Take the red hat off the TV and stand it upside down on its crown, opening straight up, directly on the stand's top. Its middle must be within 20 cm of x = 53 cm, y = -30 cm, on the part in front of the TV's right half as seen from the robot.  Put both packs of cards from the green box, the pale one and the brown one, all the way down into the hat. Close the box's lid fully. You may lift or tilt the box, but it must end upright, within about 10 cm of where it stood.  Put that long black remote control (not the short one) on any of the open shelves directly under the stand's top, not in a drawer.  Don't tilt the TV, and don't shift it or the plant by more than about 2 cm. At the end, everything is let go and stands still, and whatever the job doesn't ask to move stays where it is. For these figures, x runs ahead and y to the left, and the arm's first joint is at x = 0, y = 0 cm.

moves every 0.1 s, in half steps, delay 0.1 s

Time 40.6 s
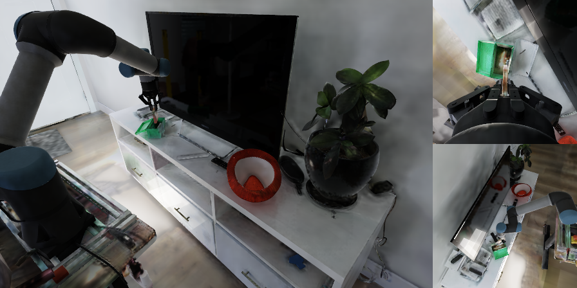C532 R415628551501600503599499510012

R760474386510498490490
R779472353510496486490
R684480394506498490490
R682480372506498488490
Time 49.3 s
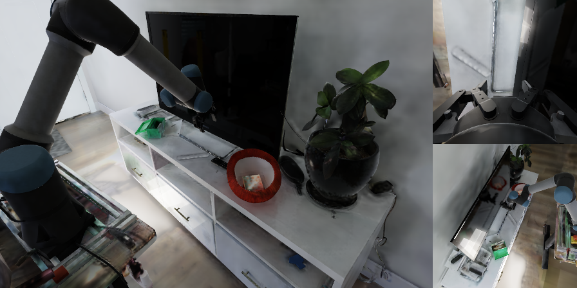C532 R483636509519596519564473572085

R500504502
R500504502
hold
hold
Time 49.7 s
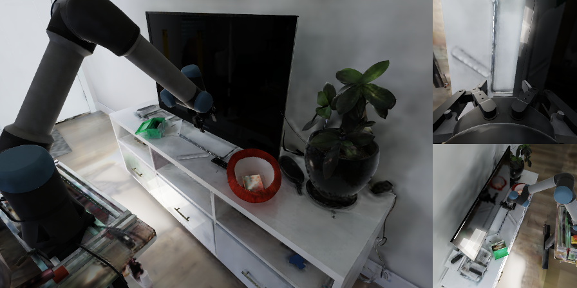C532 R483637509519596519564473572085

R475506531500492500500
R408518609498470502500
R307534702496442504500
R341528661496454504500
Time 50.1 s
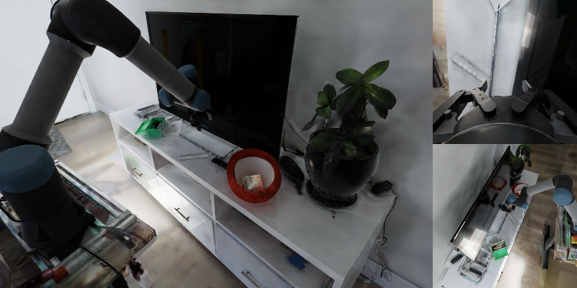C532 R469639525515597520552475581085

R284534673496446504500
R238540668494440504500
R263536648496446502500
R293532601496456502500
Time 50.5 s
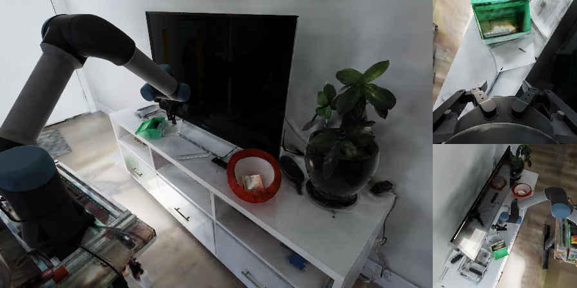C532 R424646557505598521520479596085

R358520559498470502500
R376516552498474502500
R466506511500494500500
hold
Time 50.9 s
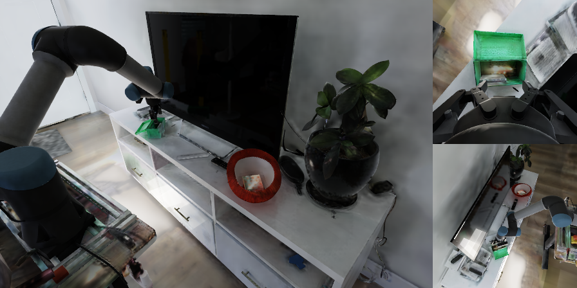C532 R407648564502598521508479598085

hold
hold
hold
R500504506494500502500
R502508514486500502500
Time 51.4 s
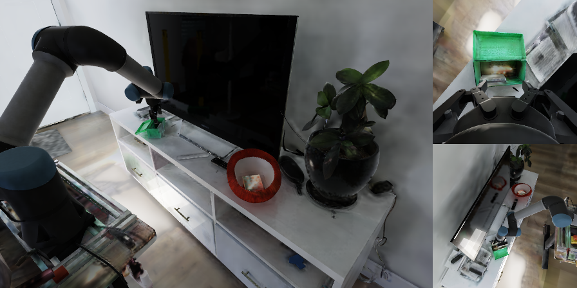C532 R407649564501598519508481598085

R501512522482500501500
R501512522482500501500
R501512520484500501500
R503510520482500501500
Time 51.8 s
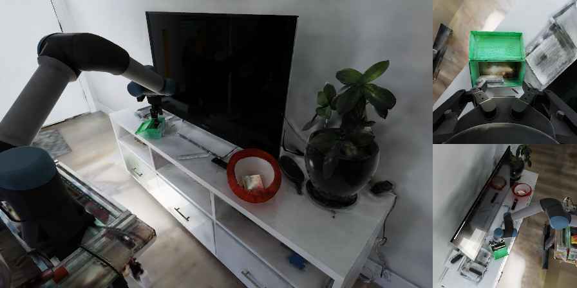C532 R407651568500600508508492599085

R501514518484500499500
R501516518486500502500
R500522510492500500500
R502522506
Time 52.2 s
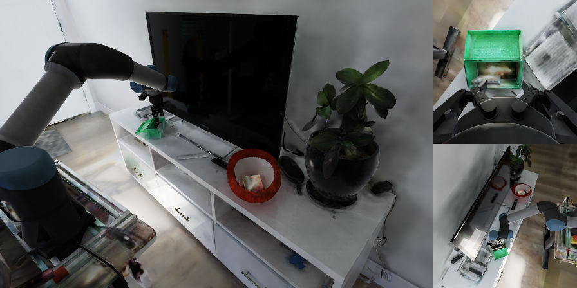C532 R408653571500600500508500600085

R502524502
R502522502
R500520502
R502514502
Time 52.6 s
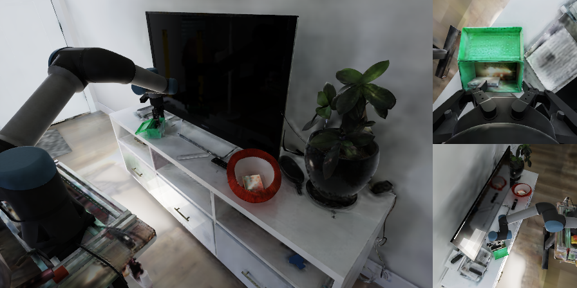C532 R408657571500600500508500600085

R502510502
R502504502
R502500504500502500492
R502496508500502500492
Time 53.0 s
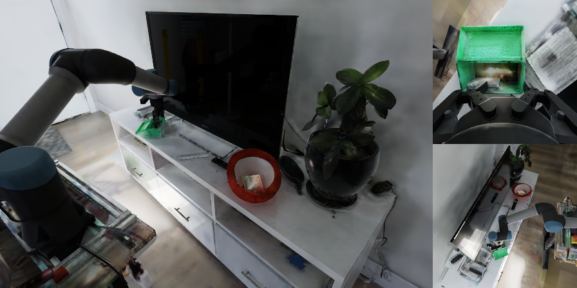C532 R408658571500600500508500600084

R502494512500500500484
R502494512500500500491
R502494512500500500483
R502496512500500500491
